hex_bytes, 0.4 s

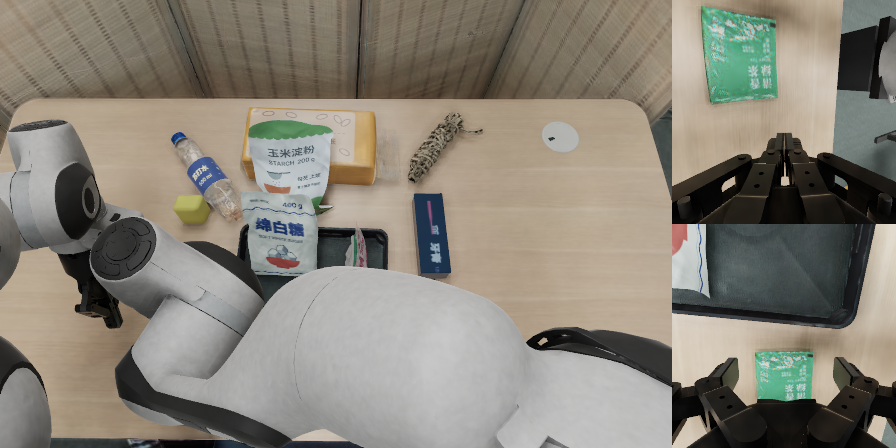R -219 779 168, -2 100 0, 5 0 -100, 85. L -370 792 172, 4 82 -58, 2 -58 -82, 1. Camera 884, 0 92 39, 100 0 0

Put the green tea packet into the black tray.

800800800800800800000800800800800800800FFF
